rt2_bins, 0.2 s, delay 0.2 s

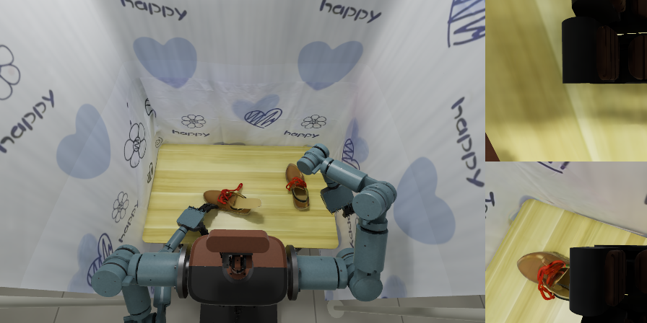R 341 -420 340, 79 -3 -61, 61 5 79, 145, tips -79 -43 124, -125 -204 91, -101 -217 86, -14 -82 62, 6 -92 53. L 251 171 43, -34 -21 -92, 94 -5 -34, 142, tips -81 47 121, -116 207 90, -89 216 89, -12 82 61, 8 92 53. Camera -93 -13 1360, 48 0 -88, 2 -100 1

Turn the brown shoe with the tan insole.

0 128 128 128 128 128 128 1 128 128 128 128 128 128 128 128 128 128 128 128 128 128 128 136 133 127 128 127 126 0 128 128 128 128 128 128 127 129 127 128 128 128 128 128 128
